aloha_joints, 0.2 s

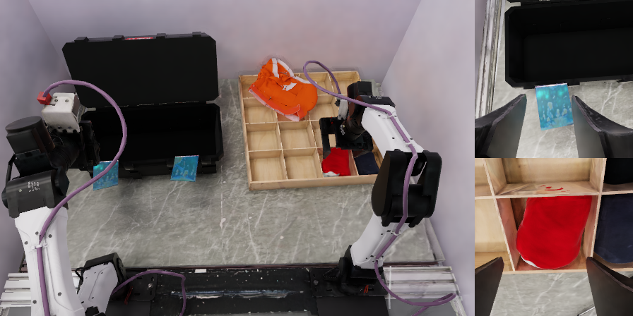R joints -3 102 80 -53 -2 -4, 354 -322 99, 26 2 -96, 3 -100 -1, 89. L joints 17 50 65 -46 15 9, 261 344 293, 87 0 -49, 0 -100 -1, 49. Camera -180 16 949, 52 -3 -85, -2 -100 2
[0.293, 0.872, 1.138, -0.797, 0.255, 0.158, 0.56, -0.056, 1.779, 1.400, -0.929, -0.034, -0.077, 1.00]

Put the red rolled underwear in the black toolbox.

[0.293, 0.872, 1.138, -0.797, 0.255, 0.158, 0.56, -0.058, 1.801, 1.332, -0.834, 0.001, 0.041, 1.00]
